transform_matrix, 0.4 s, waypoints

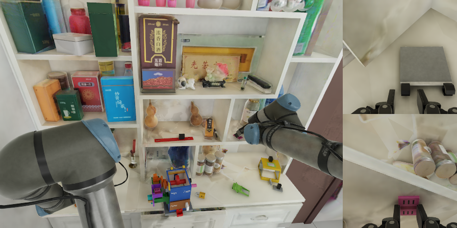R 639 -321 270, 47 27 -84, -49 87 0, 25. L 603 497 31, 43 39 -81, 67 -74 -1, 32. Camera -95 108 817, 86 -9 -50, -8 -100 3
right matrix: -0.733 -0.495 0.466 0.639 -0.414 0.869 0.270 -0.321 -0.539 0.005 -0.842 0.270; gripper: 0.025
left matrix: 0.606 0.670 0.430 0.603 0.541 -0.743 0.394 0.497 0.583 -0.006 -0.812 0.031; gripper: 0.032

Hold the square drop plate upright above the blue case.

right gripper: 0.000
left matrix: 0.605 0.670 0.430 0.611 0.541 -0.743 0.395 0.504 0.584 -0.007 -0.812 0.017
